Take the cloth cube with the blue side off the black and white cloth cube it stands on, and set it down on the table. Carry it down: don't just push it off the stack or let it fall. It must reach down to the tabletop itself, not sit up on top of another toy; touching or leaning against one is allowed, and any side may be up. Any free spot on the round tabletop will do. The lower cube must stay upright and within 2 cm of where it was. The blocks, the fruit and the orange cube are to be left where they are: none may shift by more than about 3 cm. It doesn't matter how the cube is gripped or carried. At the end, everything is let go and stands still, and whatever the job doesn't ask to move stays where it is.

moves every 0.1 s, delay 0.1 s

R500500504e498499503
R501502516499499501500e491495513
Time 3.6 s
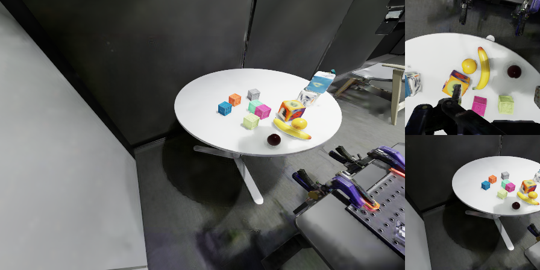C546 R596520336511599502418510443088e644440230

R503505535499497502500e483491527
R507509553498496502500e476488543
R512514565497496503500e474490556
R519520574497495503500e475494565
R529528581498495504500e480500572
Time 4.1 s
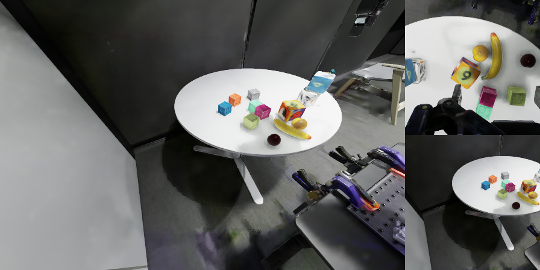C546 R600526359508600500422506438088e636437248

R539537582499495504500e487508576
R547543578499495504500e495515575
R555547572500496503500e502521572
R557549563500496503500e509526566
R555548551500496502500e514528556
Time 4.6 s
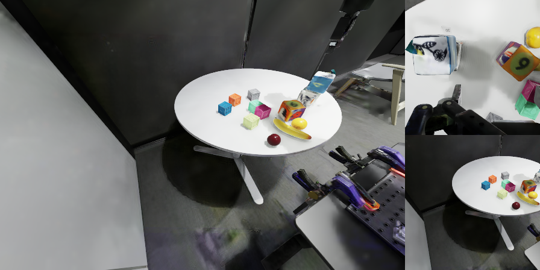C546 R626548398502600499427501432088e632443284

R546542538500497501500e513526544
R535531526501498501500e511520530
R522517514e507512516
R507504505e503504505
R498498502
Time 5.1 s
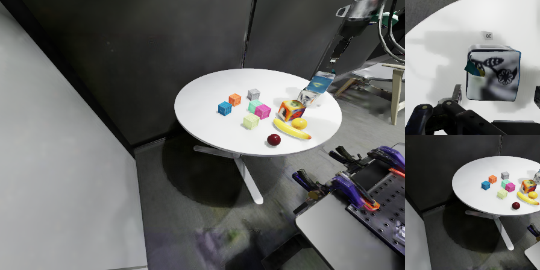C546 R646566413501600499429500429088e638453303

R498498500
hold
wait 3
R500508499
R500516498500499500500
R500526500
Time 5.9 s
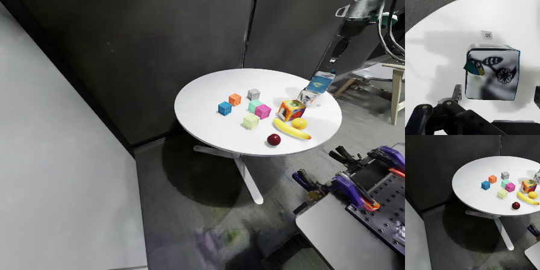C546 R645567412500600499429499429088e638454303

R500529501
R500528502
R500525501
R500519501
R500516501
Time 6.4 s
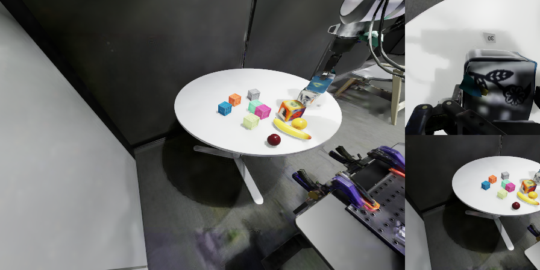C546 R646581412500600499430499429088e639458308

R500510501
R500508501
R500503501500500500460
R500501501500500500460
R500500501500500500460
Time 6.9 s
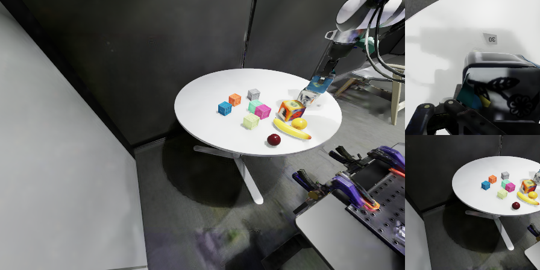C546 R646585412500600499430499429081e639459310

R500500501500500500460
R500495500500500500460
R500490501500500500460
R500481500500500500460
R500475500
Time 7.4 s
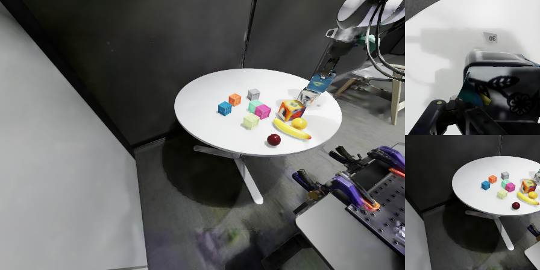C546 R646582413500600499430500429068e639459309

R500484499
R500495499
R500504500
R500502501
hold
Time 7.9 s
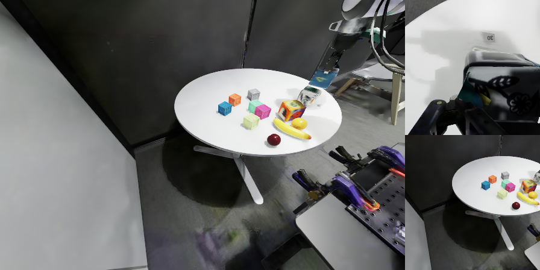C546 R646577412500600499430499429068e638457307

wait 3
R491498508
R483495516
R475496524
R475499526
R478501524
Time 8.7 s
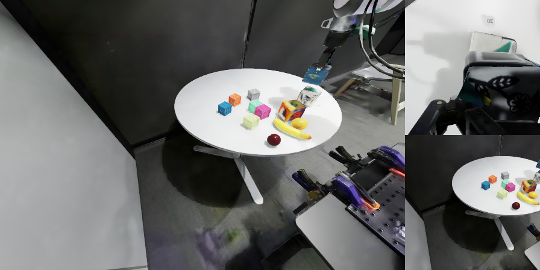C546 R638575419500600499430500429068e636460310

R478502524
R477503524
R478505524
R478510523
R479513523
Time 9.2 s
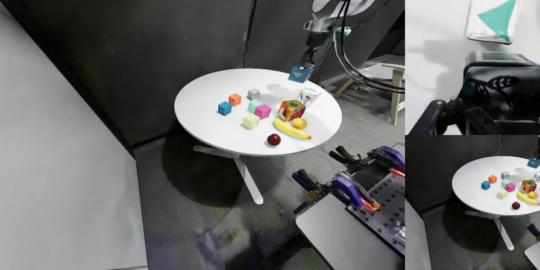C546 R626577431500600499430500429068e632470319

R480515522
R484522517
R488528513
R491529511
R495530508
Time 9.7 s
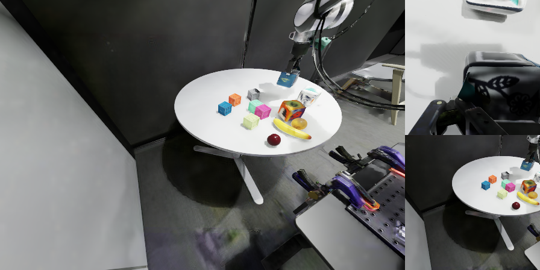C546 R617588439500600499430499429068e629483326

R498532504
R500521501
R500516502
R500512501
R500514501
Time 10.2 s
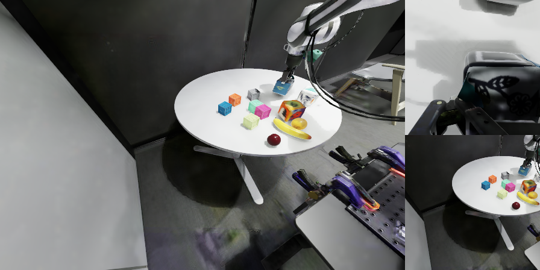C546 R617600440500600499430499429068e628491329

R500514502
R500506502
R500502501
R500502501500500500520
R500503501500500500520
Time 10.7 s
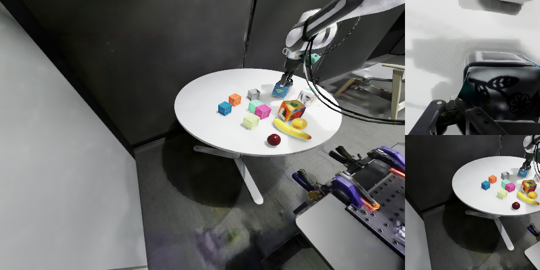C546 R616604441500600499430499429068e628493330

R500501501500500500520
R500500501500500500513
R500489500
R500480500
R500465499
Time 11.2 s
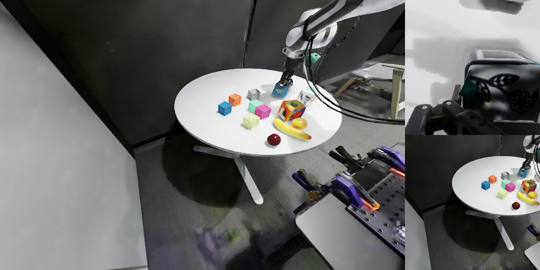C546 R616602441500600499430500429088e628492330

R500458498
R500456498
R500458498
R500478499
R499496499
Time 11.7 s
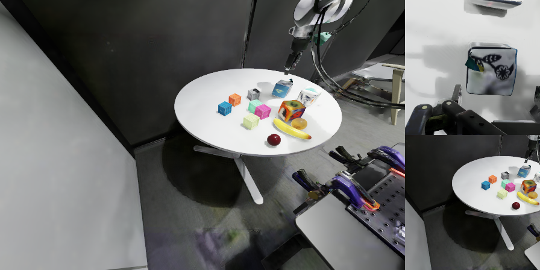C546 R617580441501600499430500429088e629482326

R499506500
R499503501
hold
hold
hold
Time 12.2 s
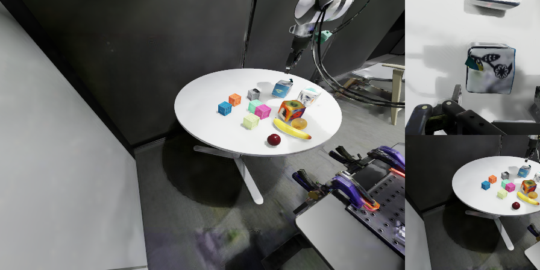C546 R617580441501600499430500429088e629482326

hold
hold
hold
hold
hold
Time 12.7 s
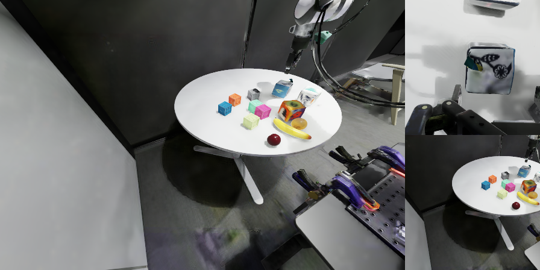C546 R616580441500600499430499429088e629482326

hold
hold
hold
hold
hold
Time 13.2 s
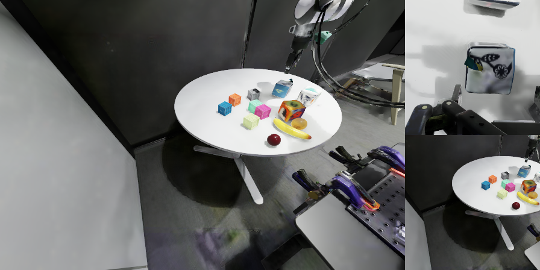C546 R616580441500600499430499429088e629482326

hold
hold
hold
hold
hold
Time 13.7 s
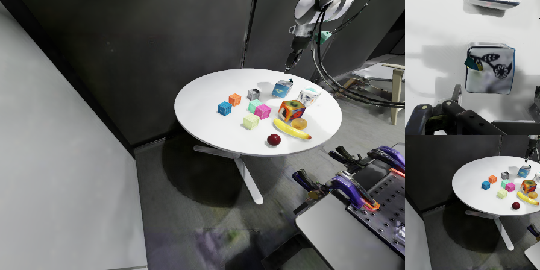C546 R616580441500600499430499429088e629482326

done
